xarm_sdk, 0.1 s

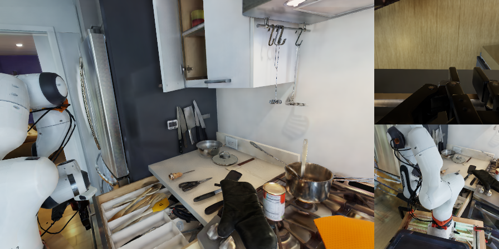R 256 319 -88, 4 -2 -100, 34 94 -1, 23. Camera -3 -570 566, 75 61 -24, 61 -79 -9
arm.set_servo_cartesian([256.1, 319.4, -87.6, -179.4, 2.6, 160.2])
arm.set_gripper_position(219)

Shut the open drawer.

arm.set_servo_cartesian([269.5, 314.4, -87.5, -179.9, 2.1, 160.4])
arm.set_gripper_position(214)
